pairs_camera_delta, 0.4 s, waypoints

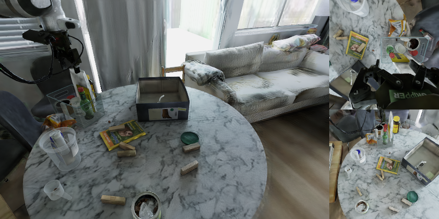R -409 -169 744, 1 81 58, -86 -29 42, 84. Camera 570, 1 -82 -58

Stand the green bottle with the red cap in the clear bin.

position x=-5 y=-1 z=-11 rotation rx=-0.3 ry=-0.7 rz=+0.5 grip=-1
